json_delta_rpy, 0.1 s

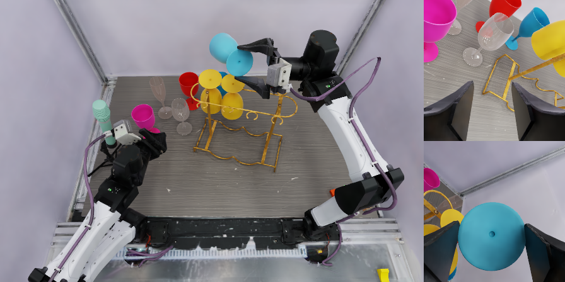R 342 -44 476, 7 100 0, 48 -3 88, 75. L 262 222 241, 97 -7 -22, 6 -84 54, 45. Camera -170 25 965, 50 2 -87, -1 -100 -2

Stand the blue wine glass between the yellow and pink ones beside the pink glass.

{"right": {"position": {"x": -9.3, "y": 6.2, "z": -2.5}, "rotation": {"roll": 0.2, "pitch": -1.8, "yaw": 1.4}, "grip": 0.40}, "left": {"position": {"x": -8.1, "y": -3.7, "z": 12.4}, "rotation": {"roll": -2.2, "pitch": 0.7, "yaw": -1.6}}}
